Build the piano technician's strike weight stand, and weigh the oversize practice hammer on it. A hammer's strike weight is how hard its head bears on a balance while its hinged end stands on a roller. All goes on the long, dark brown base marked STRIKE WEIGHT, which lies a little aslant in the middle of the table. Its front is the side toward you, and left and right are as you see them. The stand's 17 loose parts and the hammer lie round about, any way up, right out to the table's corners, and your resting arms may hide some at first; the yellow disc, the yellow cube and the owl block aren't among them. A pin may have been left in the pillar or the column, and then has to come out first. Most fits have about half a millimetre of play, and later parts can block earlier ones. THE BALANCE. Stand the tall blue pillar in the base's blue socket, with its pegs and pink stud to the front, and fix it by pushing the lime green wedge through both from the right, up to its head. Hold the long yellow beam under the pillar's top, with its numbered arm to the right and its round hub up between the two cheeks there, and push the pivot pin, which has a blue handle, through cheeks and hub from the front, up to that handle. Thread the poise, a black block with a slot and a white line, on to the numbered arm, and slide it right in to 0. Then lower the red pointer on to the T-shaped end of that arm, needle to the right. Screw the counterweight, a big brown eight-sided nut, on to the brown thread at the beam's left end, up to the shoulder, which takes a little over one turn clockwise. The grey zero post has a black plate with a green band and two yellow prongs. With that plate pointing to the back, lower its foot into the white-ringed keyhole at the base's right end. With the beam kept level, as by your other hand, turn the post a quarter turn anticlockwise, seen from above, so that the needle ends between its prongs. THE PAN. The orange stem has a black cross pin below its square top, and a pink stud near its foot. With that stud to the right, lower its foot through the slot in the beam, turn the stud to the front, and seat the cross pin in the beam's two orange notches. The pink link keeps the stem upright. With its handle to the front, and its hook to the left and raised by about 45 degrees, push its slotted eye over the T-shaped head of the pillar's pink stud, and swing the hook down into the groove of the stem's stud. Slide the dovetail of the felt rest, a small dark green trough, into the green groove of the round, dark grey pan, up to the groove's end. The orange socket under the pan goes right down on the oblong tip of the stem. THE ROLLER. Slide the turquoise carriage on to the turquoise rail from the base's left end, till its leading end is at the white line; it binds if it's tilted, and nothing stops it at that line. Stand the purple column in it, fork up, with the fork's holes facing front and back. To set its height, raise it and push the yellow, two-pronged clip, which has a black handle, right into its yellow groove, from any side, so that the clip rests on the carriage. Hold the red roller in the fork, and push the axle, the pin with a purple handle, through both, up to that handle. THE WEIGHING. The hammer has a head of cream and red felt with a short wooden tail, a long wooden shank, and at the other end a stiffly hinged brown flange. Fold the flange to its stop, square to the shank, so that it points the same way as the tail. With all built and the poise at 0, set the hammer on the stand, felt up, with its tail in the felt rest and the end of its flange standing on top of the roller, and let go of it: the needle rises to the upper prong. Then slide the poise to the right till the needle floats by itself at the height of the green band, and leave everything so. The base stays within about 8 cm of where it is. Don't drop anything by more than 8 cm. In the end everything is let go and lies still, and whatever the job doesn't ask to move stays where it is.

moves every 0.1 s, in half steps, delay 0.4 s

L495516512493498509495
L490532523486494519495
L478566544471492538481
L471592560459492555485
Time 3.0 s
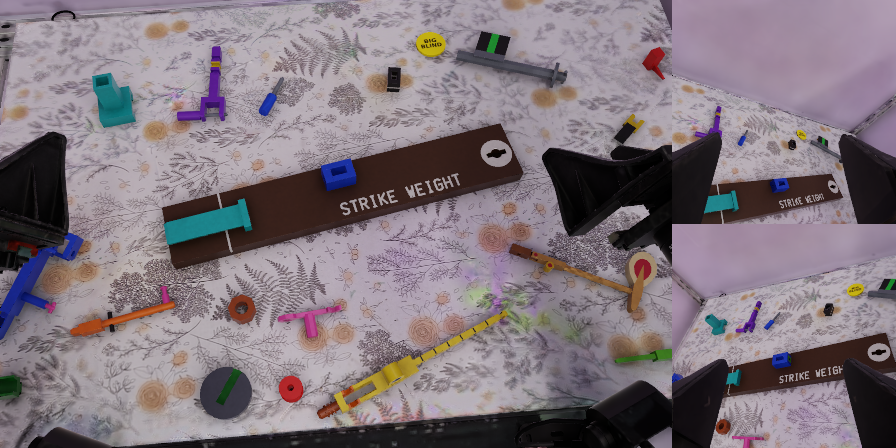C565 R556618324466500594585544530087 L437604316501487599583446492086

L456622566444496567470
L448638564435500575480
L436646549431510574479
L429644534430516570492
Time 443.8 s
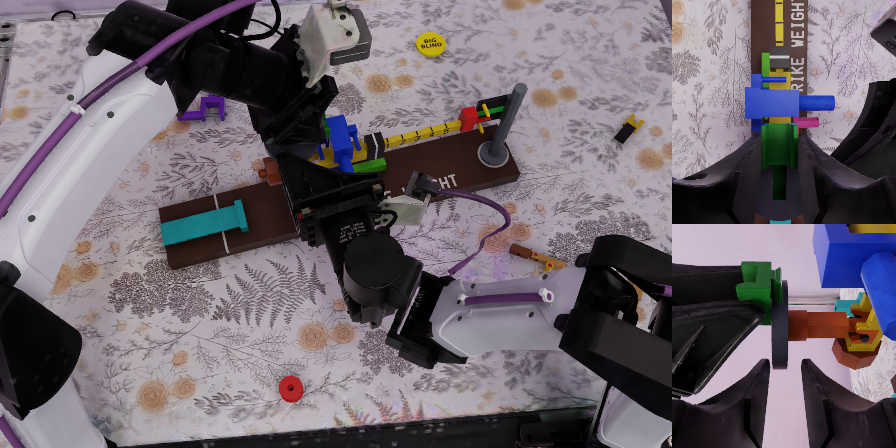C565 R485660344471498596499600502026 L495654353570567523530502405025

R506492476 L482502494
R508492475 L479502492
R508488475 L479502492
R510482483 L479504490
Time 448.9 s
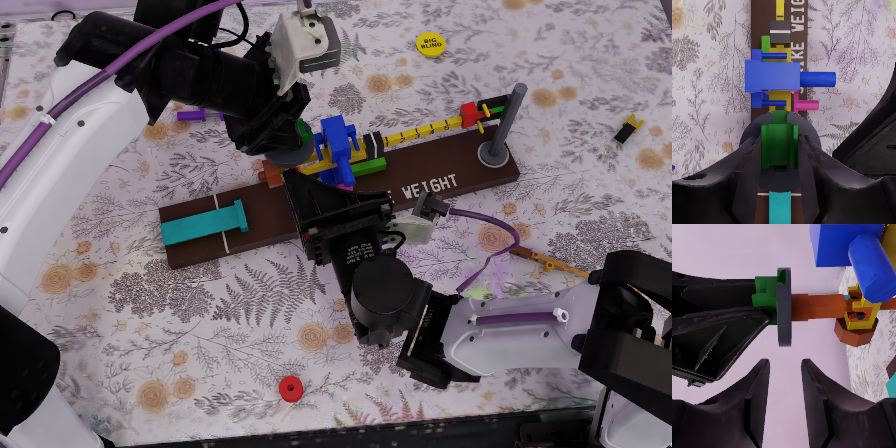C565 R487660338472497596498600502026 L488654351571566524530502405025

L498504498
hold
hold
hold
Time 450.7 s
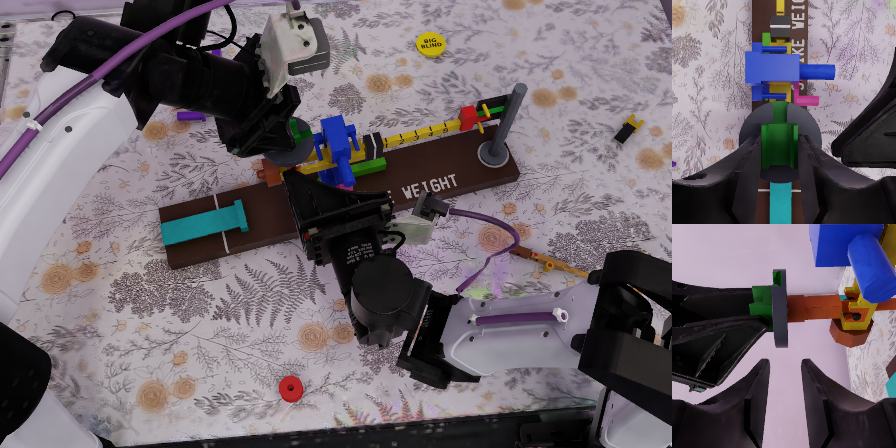C565 R487660338472497596499600502026 L486654350572565524530502405025

L498504500
L498504500
L498504500
L498504500
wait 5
L500498500
L502494498
L502494498500500500514
L502494498500500500513
L502496498500500500512
L517482510507504493500
L529476513511506489500
L529476513511506489500
L527478512511506489500
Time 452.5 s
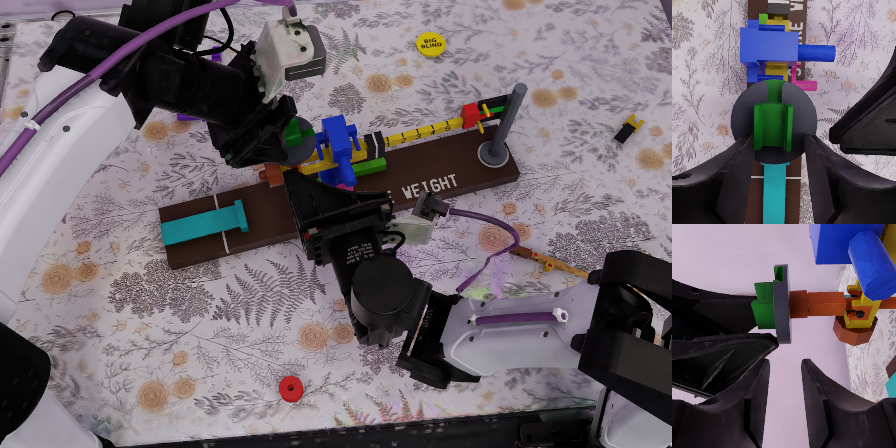C565 R487660338472497596499600502026 L483656349568570523533500406036

L525478514511506489500
L523478512509504489500
L519482510507504491500
L513484507505504492500
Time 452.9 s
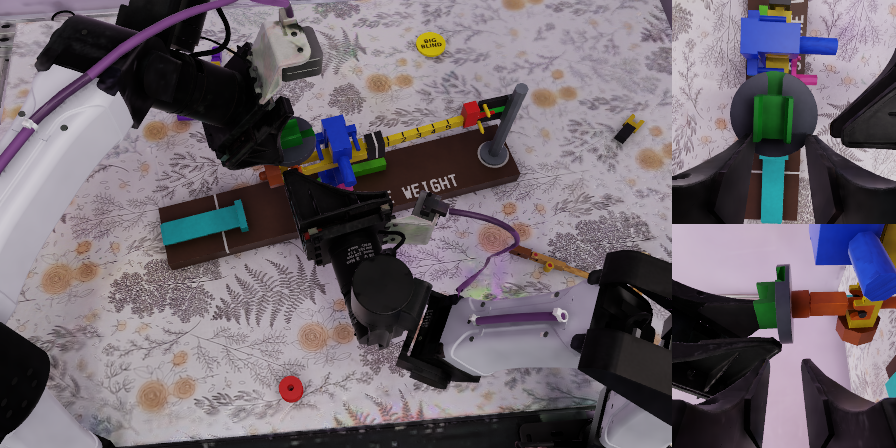C565 R487660338472497596499600502026 L482656349567571523533499406037

L508488505504502496500
L504492502
L502496502
hold
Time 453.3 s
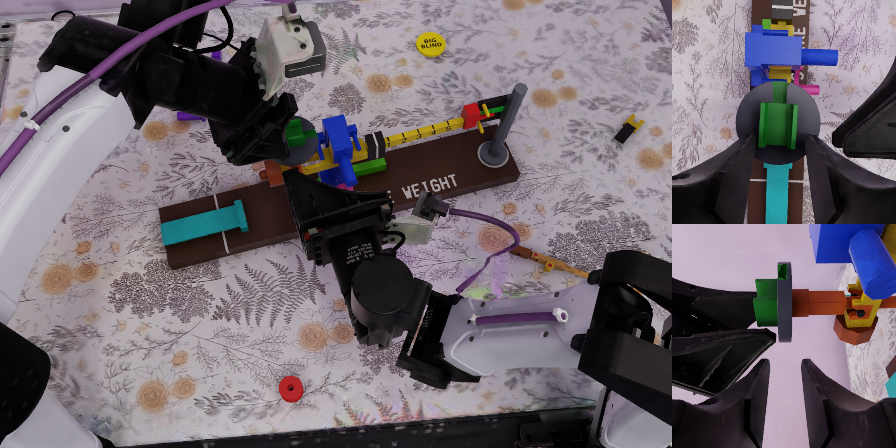C565 R487660338472497596499600502026 L484655350569568524532501405037

hold
hold
L498504498
L498504498
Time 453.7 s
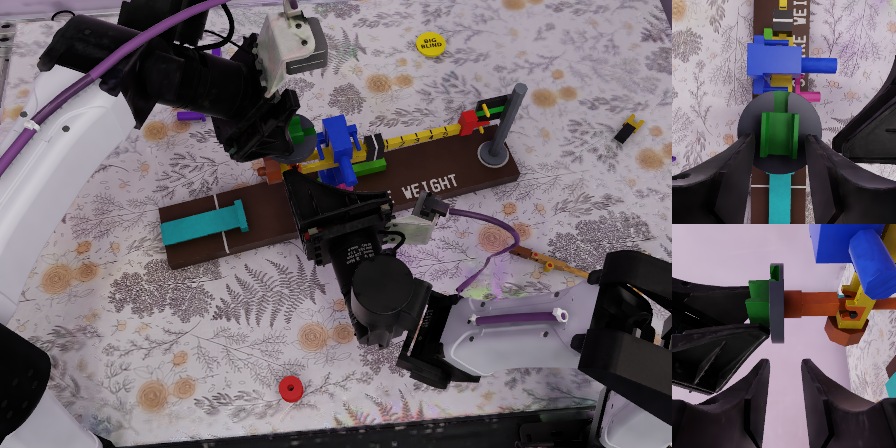C565 R487660338472497596499600502026 L485654350571566525531502405037

L498504498
L498504498
L498504500
L498504500
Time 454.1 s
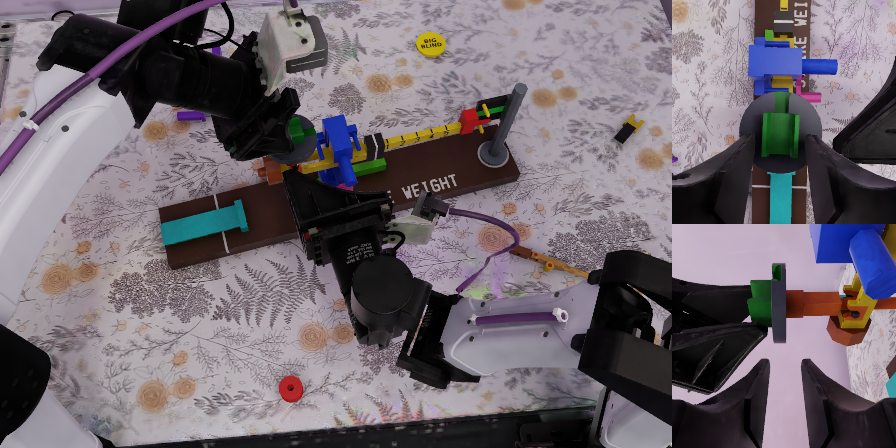C565 R487660338472497596499600502026 L486653351571566525531502405037

L498504500
L498504500
L498504500
L498504500
L498504500
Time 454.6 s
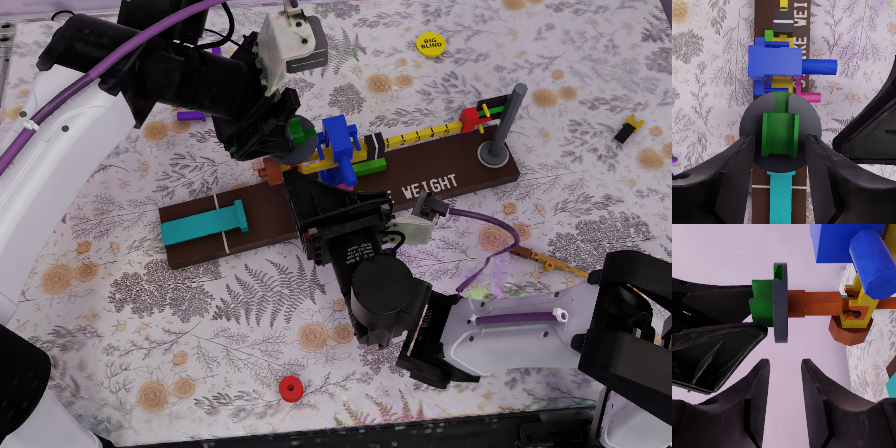C565 R487660338472497596499600502026 L486653351571566525531502405037

L498504500
hold
R506502480 L482488494
R513502463 L467472489
R519496447503496490500 L447458487498498502500
R533492445508496479500 L433442488500496500500
R541474471515494463500 L410464518494476505500
R540468497520492450500 L396494539485456511500
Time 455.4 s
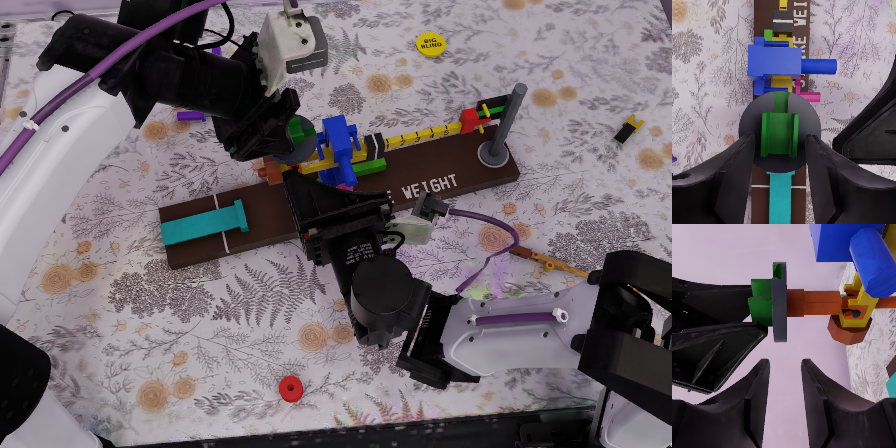C565 R486660337471497596498600502026 L485653350571566524531502405037

R535476513521488438500 L380530570477432516507
R530492521522484430500 L366566593468412519507
R529500519522480426500 L352594606464398519507
R525500514524478426500 L344600609466392519500
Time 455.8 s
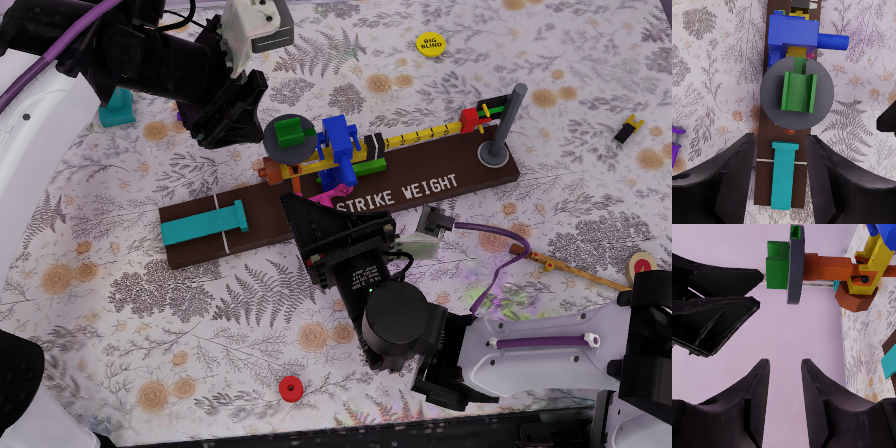C565 R488656330465495594505600507026 L475648352567568529539501408037

R527492510526476428500 L340592611477388516500
R527484508528474432500 L338580610486384517500
R532478507530474434500 L337580602495386516500
R534476503532474436500 L337582598499386516500
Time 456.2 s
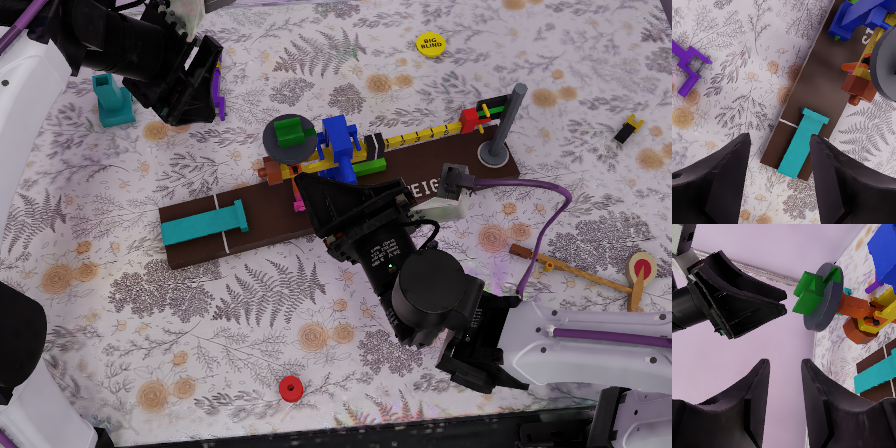C565 R493650334459495591530594519026 L456657363547579540571493430044

R538478499532474436500 L352578588503400514500
R543480496533472439500 L365572579507410515500
R549478492535472439500 L396564567509434511500
R551478488537470439500 L421554559511450509500
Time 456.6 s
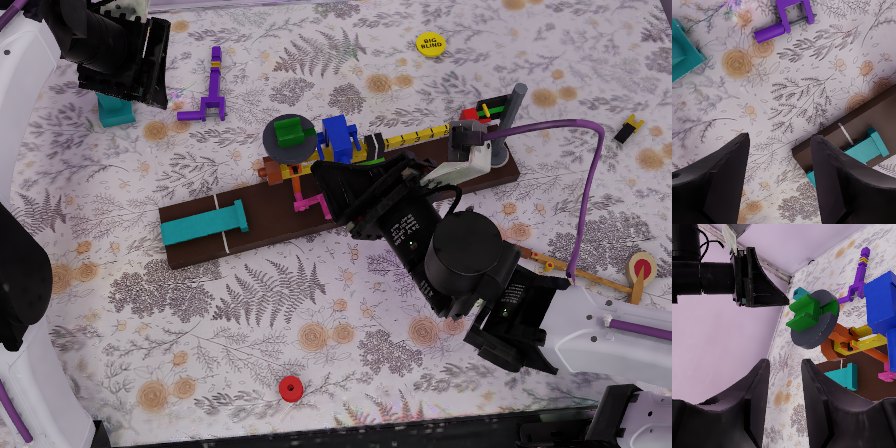C565 R499646337449497586552578534026 L433672376516587546597495477045

R556474481539468439500 L447542554513470507500
R558470475544468438500 L462532549511482507500
R561472467543466440500 L473516538509490507500
R560476461545466442500 L475506528510492505500
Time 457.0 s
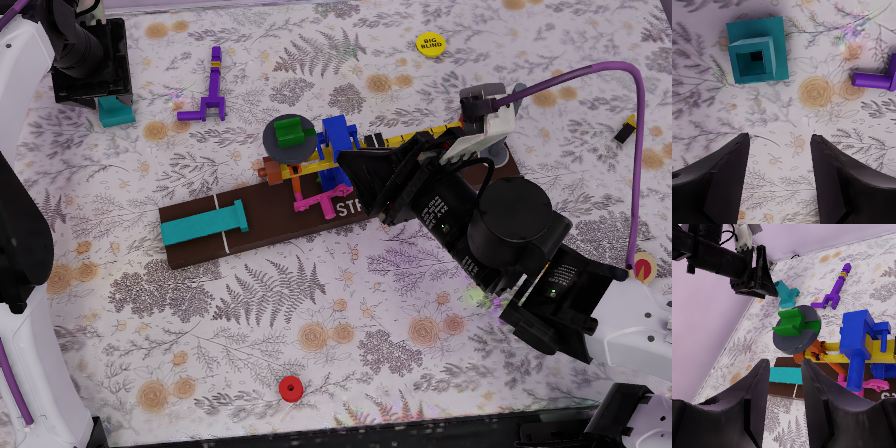C565 R506641338439499579566556551026 L416686384492589545599500517045

R547486464536470453500 L478500520508494505500
R535496467530474460500 L479496516508494505500
R518504475516482473500 L479498512506494505500
R508506483510488483500 L479498510504496504500
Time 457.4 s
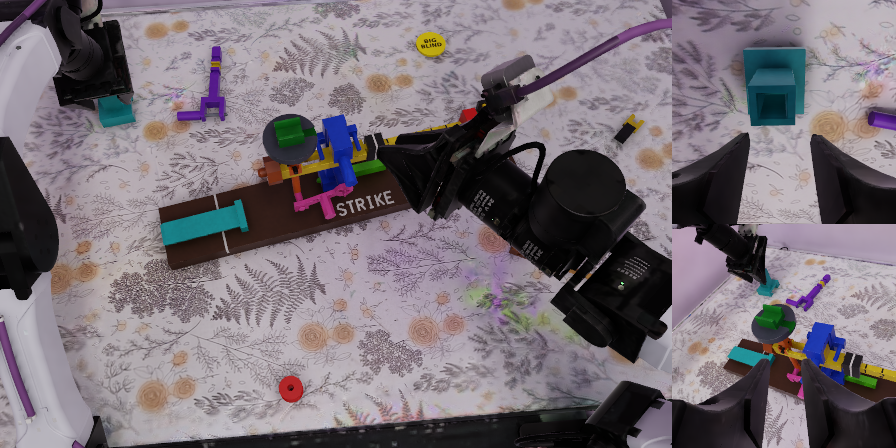C565 R516634337430501571569526568026 L413692388488588546597501524045

R505502490505494492500 L481498508504496504500
R505496494 L487500507
R506492497 L494500505
R506492497 L500502504
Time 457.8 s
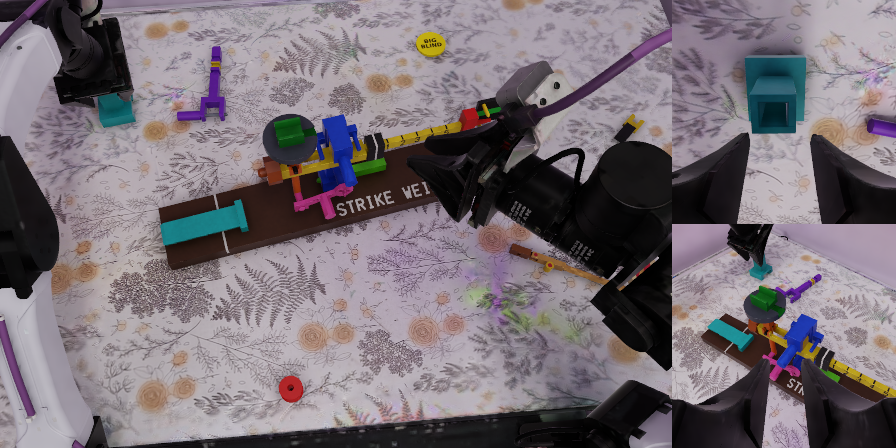C565 R521632334423504563563505577026 L413691390487587548597501525045

R506492499
R506492501
R504496500
hold
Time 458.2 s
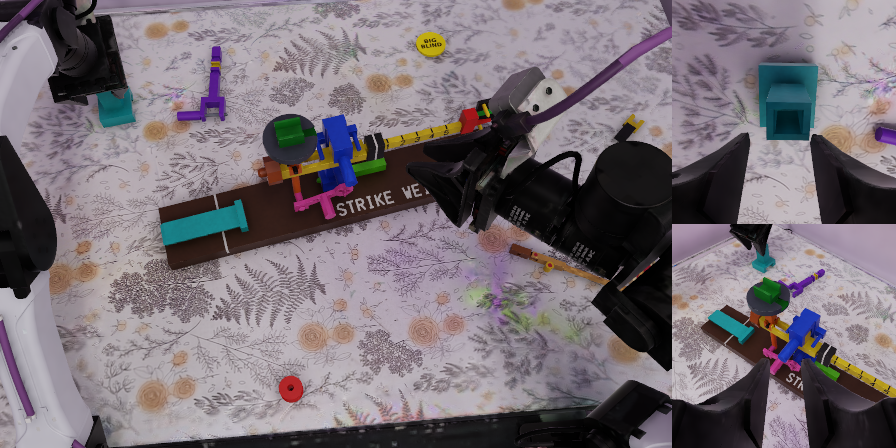C565 R520633333421506561562502579026 L410691391485586549596502527045

hold
hold
hold
L505512508498502498500
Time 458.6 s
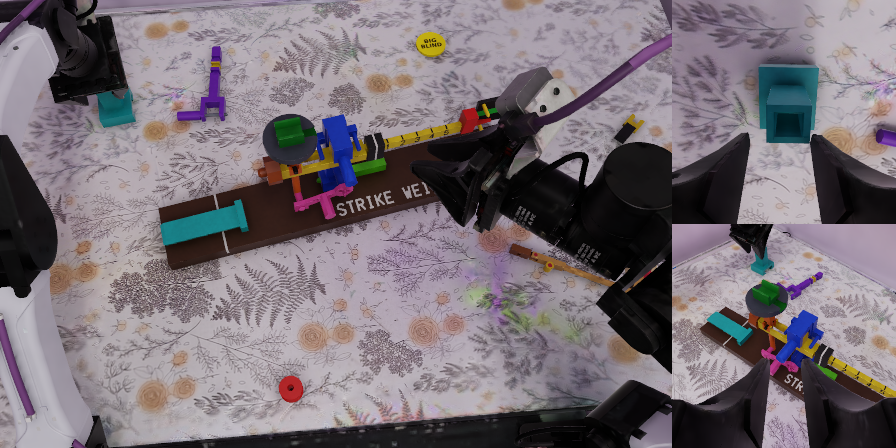C565 R521632333421505562562502579026 L410691391484586549596502527045

L509522515496504498500
L509526515496506498500
L505532506494504497500
L504528500494504497500
L504520504
L503516506
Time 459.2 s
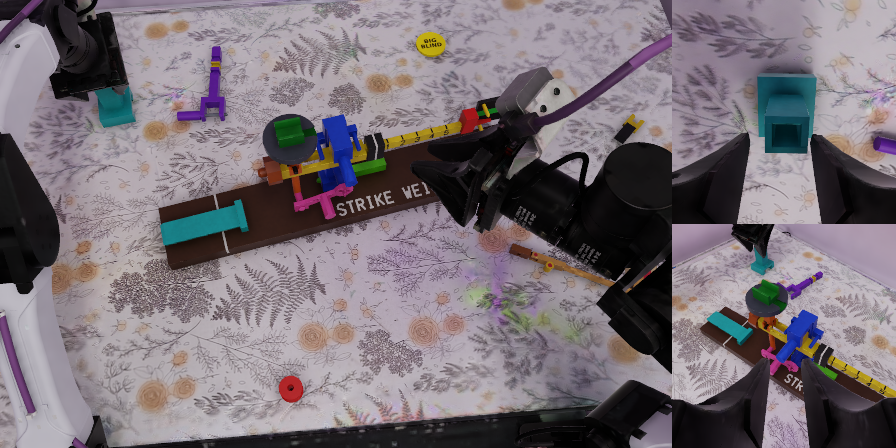C565 R521632333421505562562502579026 L410692393484585550596502527045

L503516506
L503514506
L503514508
L503512508
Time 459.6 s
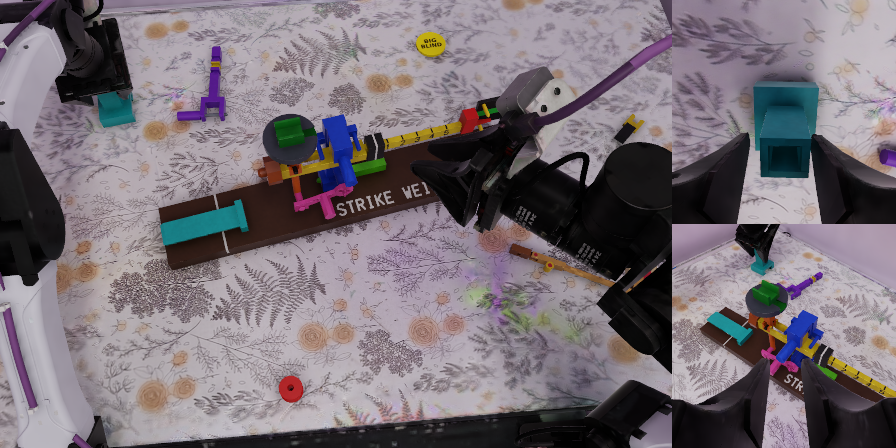C565 R521632333421505562562502579026 L410696394485587548596502527045

L503508506
L504504504
L504500502
L506500503
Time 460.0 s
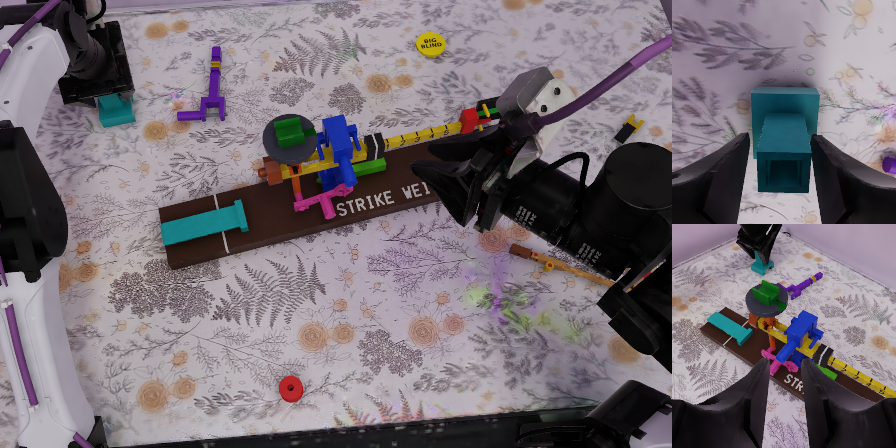C565 R521632333421505562562502579026 L410699395485587547596502527045

L504502502
hold
L502502500500500500460
L502502500500500500460
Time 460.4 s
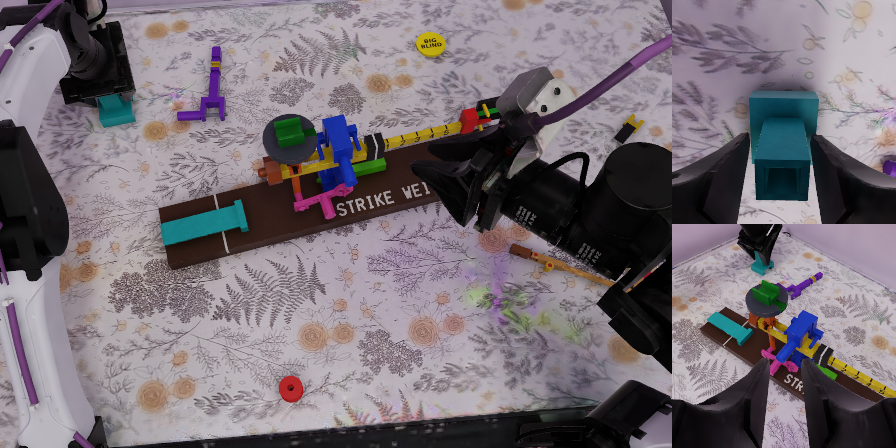C565 R521632333421505562562502579026 L410699395485587547596502527045

L500500500500500500467
L498500498500498500473
L498500498500500500472
L500500498500500500472
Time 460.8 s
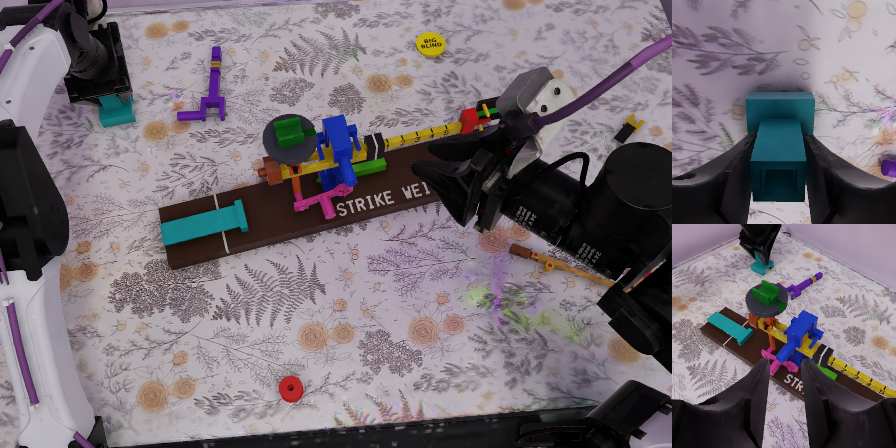C565 R521632333421505562562502579026 L411699396486587548597501525030

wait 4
R482512502500496500500 L500482498
R463522505500492500500 L500462498
R441538507502486502500 L502432482
R427550508504484504500 L505402466500498500490
R425560504503484506500 L513396417
R430564498505484506500 L523380376
R432560492505484508500 L528386340508496501490
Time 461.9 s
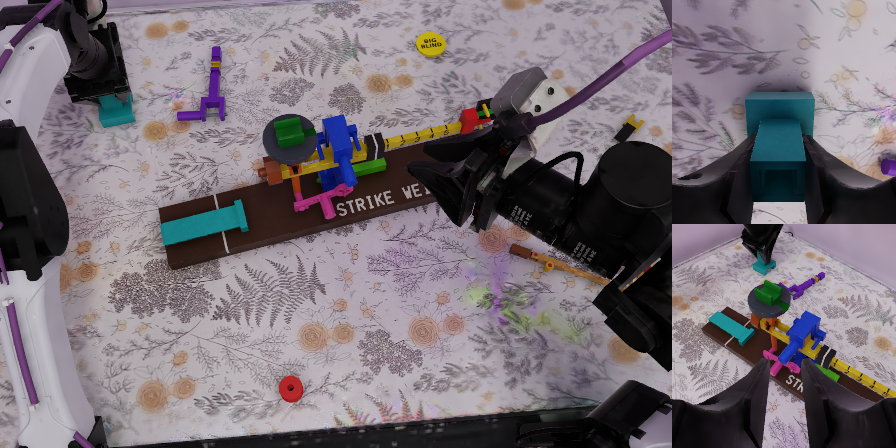C565 R519633333420506560560502580026 L411699395486587547597501525028

R437556489507484511500 L530402340516494501490
R439554481507484511500 L533448350518494502490
R442556475507484511500 L535492352514494501490
R449556467505484510500 L534520366510492501490
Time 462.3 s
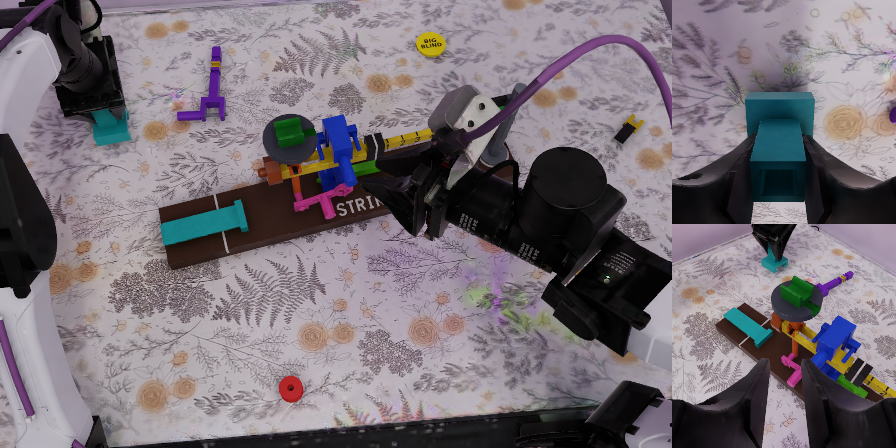C565 R507642333415506552553502585026 L412693381487590541597503525028

R453556462505484512500 L532528380510492501490
R461554459505484512500 L532522410514492501490
R466550455505484512500 L532520429514492501490
R475540460503486512500 L533508463514492501490
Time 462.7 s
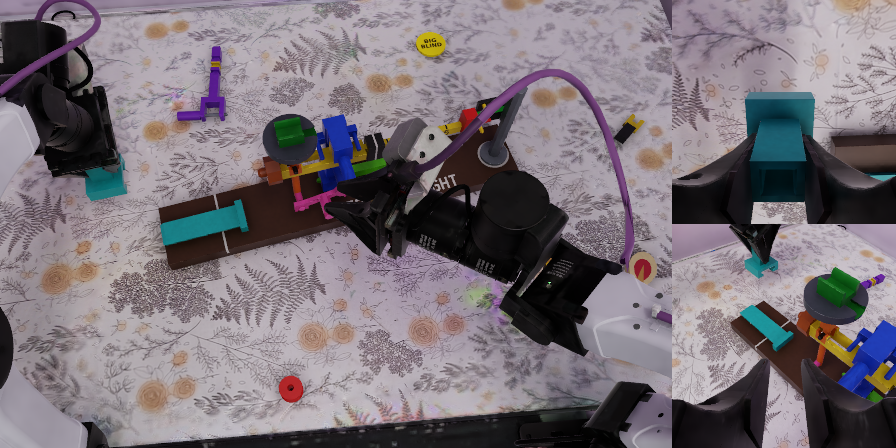C565 R497651331411504545545501589026 L418688354488590543597501525028

R483528464503490510500 L535502485512490501490
R494516477501494510500 L532492505512490501490
R499510484501496508500 L529490511510490501490
R505510490 L515490507508490503490
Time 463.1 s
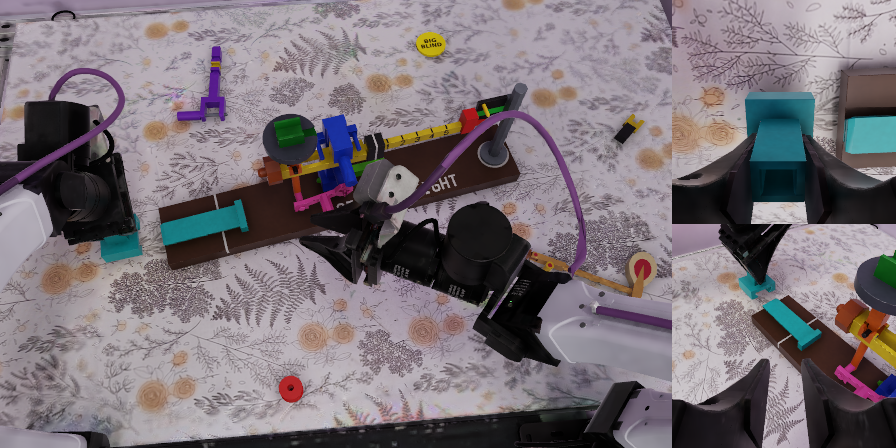C565 R490660325407502537537501593026 L424694336488590543597501525028

R507516491 L504492502506490503490
R507520491 L496492502504490502490
R509524491 L494492501504492502490
R507524493494500497500 L494492501504492502490
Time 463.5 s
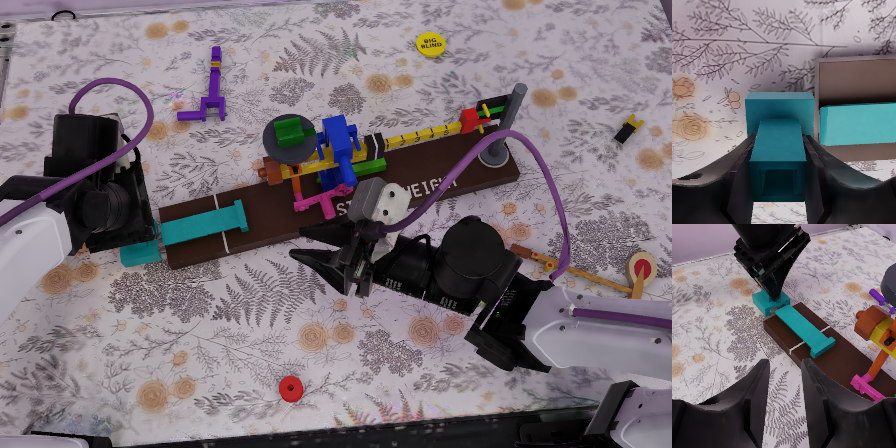C565 R488661323406497534534500594026 L430695336489588546597500525028

R503514494 L494492501504494502490
L496492502504494502490
L498494500
L500494500
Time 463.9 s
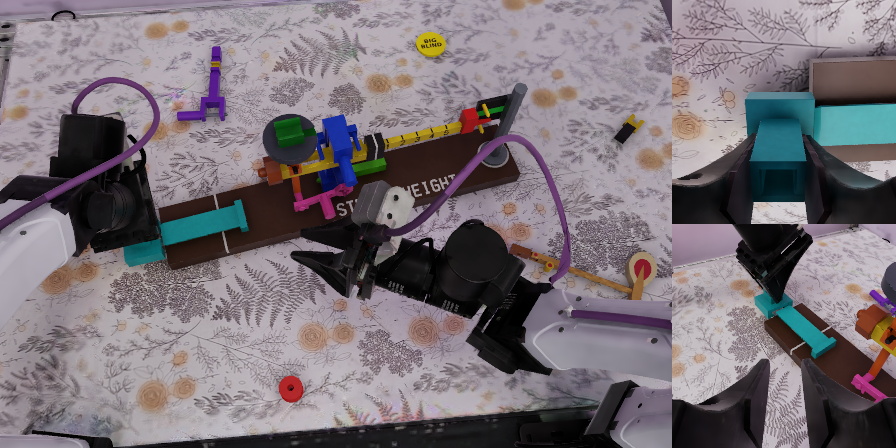C565 R489662322406497534534500594026 L430695336488588546597500526028

L500494500
hold
hold
hold
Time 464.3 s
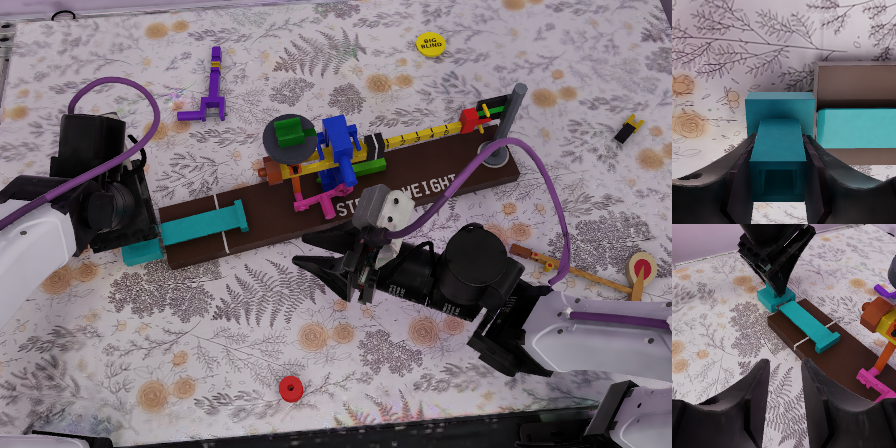C565 R489663321406497533533502594026 L430694336485587546596501529028

hold
hold
hold
hold
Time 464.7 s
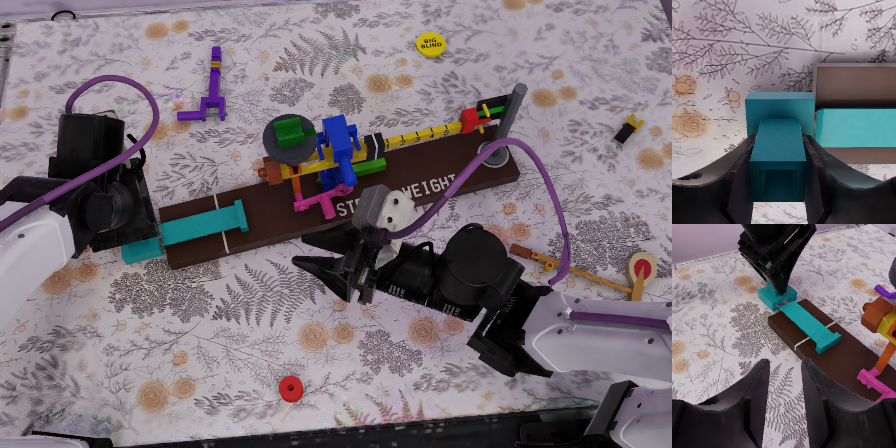C565 R489663321406497533533502594026 L430693336485587547596500529028

L502504498
L504504500
L504502500
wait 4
L504502502
L506502503
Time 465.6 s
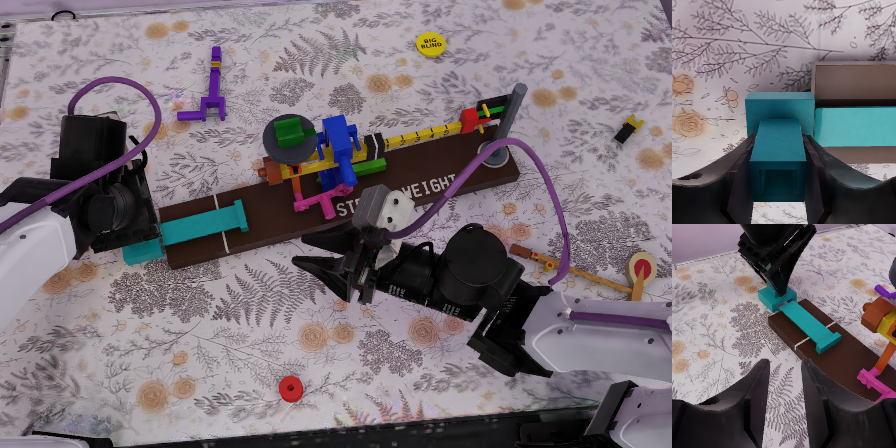C565 R489663321406497533533502594026 L430694336485587547596500529028

L508502505
L508500505
L508500505
L509500507
L511502507
L515502507
L517502510
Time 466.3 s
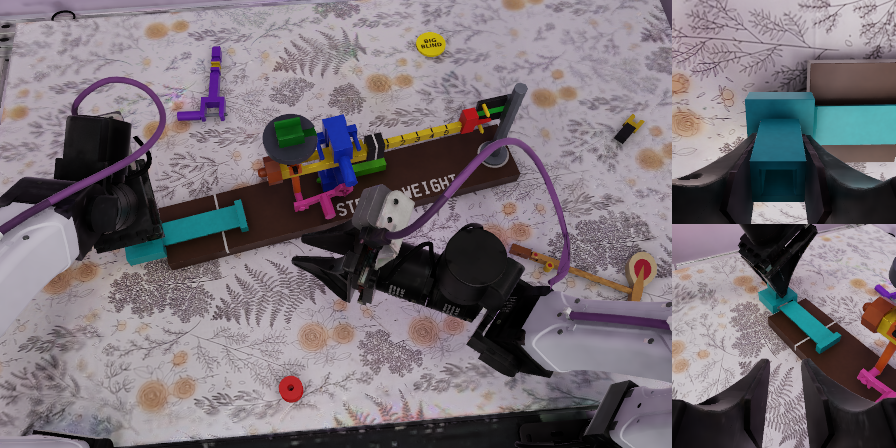C565 R489663321406497533533502594026 L431694336485587548596501528028

L517502510
L519502510
L521502510
L523502512
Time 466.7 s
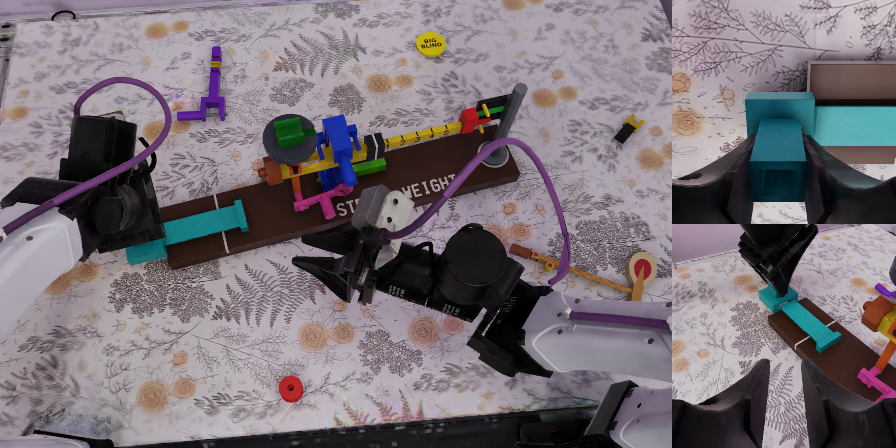C565 R489663321406497533533502594026 L431694336483586548596502529028

L527502512497502494490
L527502512497502494490
L527502512497502492490
L525502512499502492490
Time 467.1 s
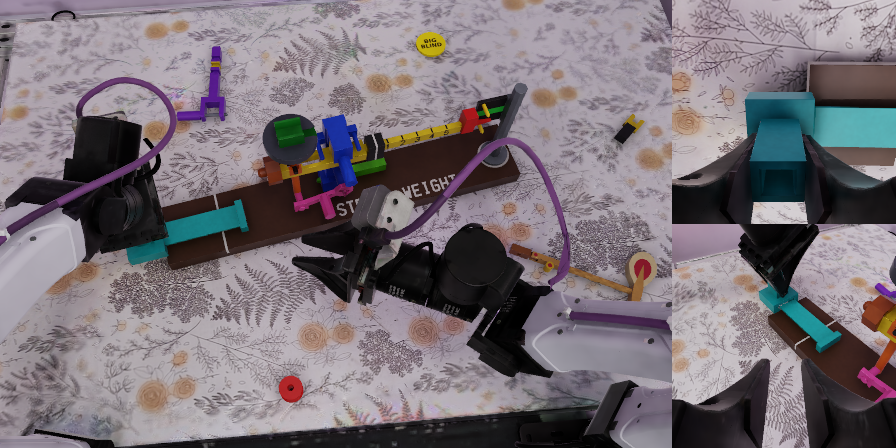C565 R489663321406497533533502594026 L432694336482586548595504530028

L523502510497502490490
L523502510497502492490
L523502510497502492490
L521502508497504492490
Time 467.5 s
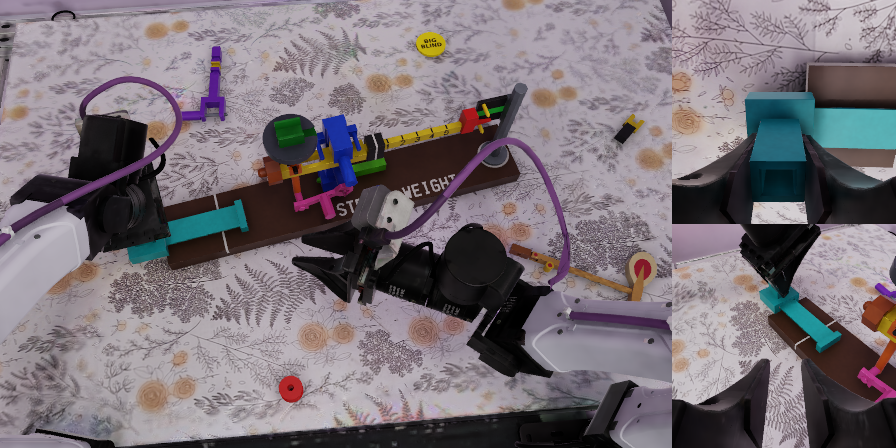C565 R489663321406497533533502594026 L432693336480586548595505530028

L516502505499502492490
L504500502
L496500500
L494500499
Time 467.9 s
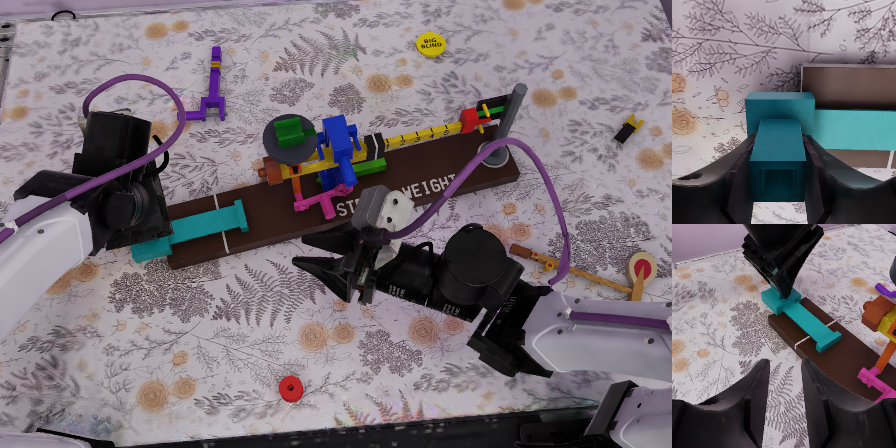C565 R489663321406497533533502594026 L434694337482586547595504530028

L494500499
L494500499
L494500497
L494500497
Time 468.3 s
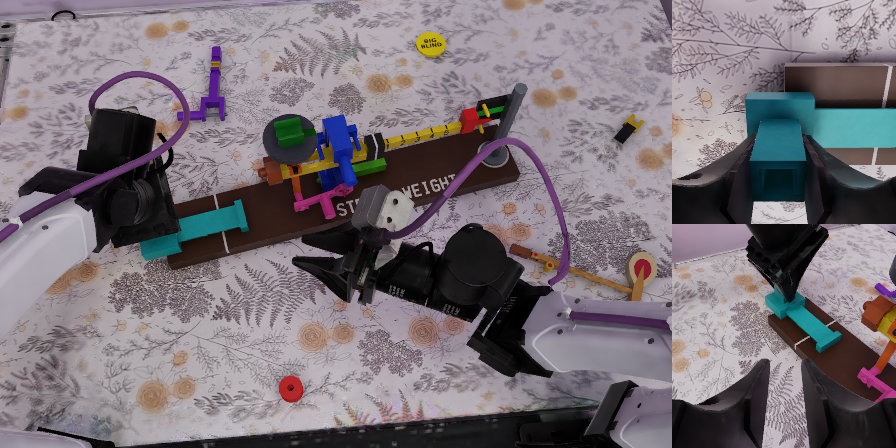C565 R489663321406497533533502594026 L436694338485587547596500529028

L496500498
L496500498
L496500498
L500500500
L502502500500502500490
L502502500500502500514
L502502500500502500512
L502500500500502500511
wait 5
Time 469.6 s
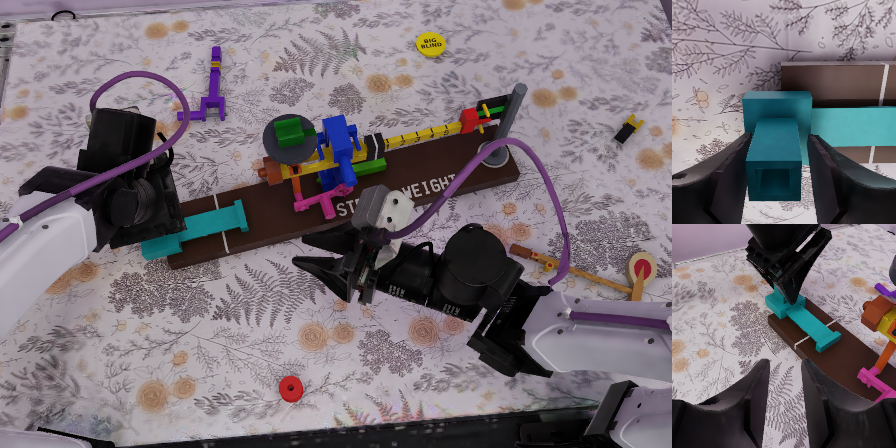C565 R489663321406497533533502594026 L437694338486587547596500529040

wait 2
L510500503503500494500
L518500506505498490500
L529500509505498490500
L535500509505498492500
L541500510503498494500
L547500512503496494500
L547498516503494494500
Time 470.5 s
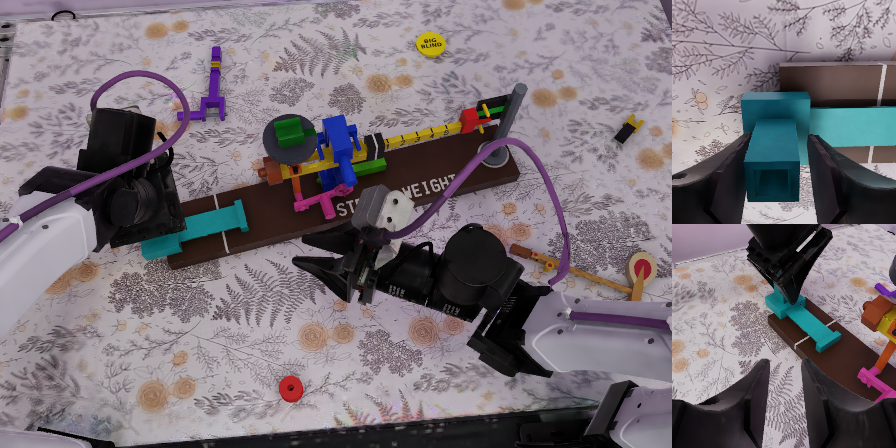C565 R489663321406497533533502594026 L437694338487587548596499528040

L543498514503494494500
L531498509503494494500
L525496508502492496500
L522496506502492498500
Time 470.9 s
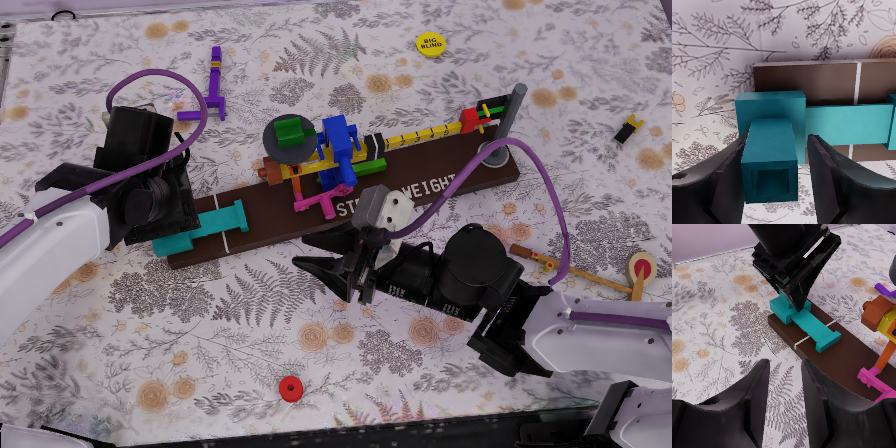C565 R489663321406497533533502594026 L442694339489587548596497526040

L523496508502494498500
L518498504500494498500
L514498503500494498500
L512498501500494498500
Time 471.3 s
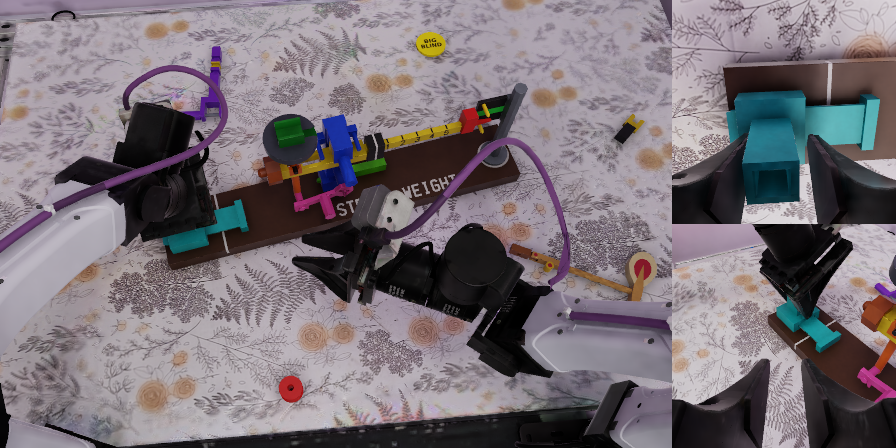C565 R489663321406497533533502594026 L447694341490587549596496526040

L514500501500494498500
L514500501
L514500501
L514498501
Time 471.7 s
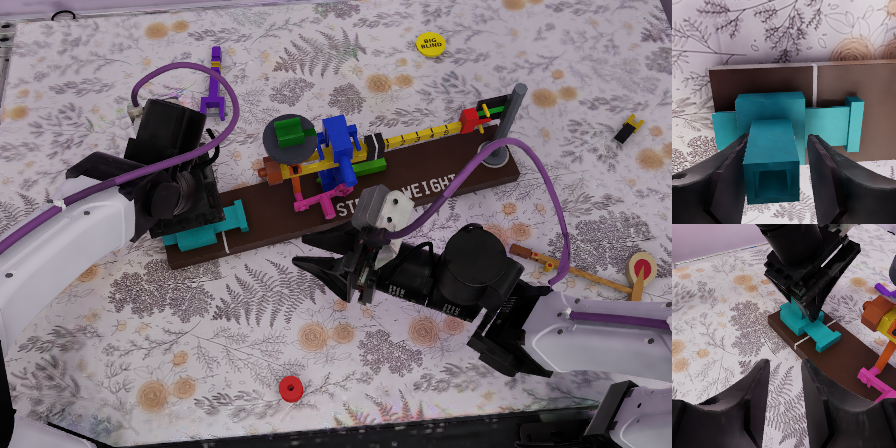C565 R489663321406497533533502594026 L449694342490587549596496527040

L512498501
L508498501
L504500498
L504500498
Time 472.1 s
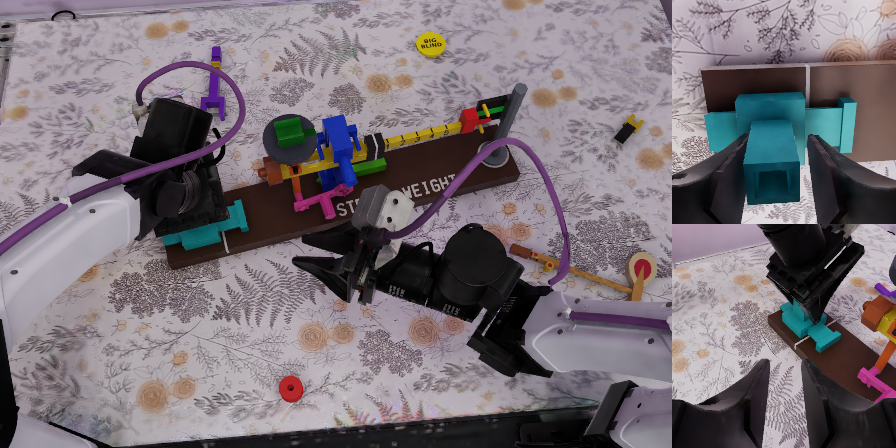C565 R489663321406497533533502594026 L451694342490587549596495527040

L504500498
L504500498
L502500498
hold
hold
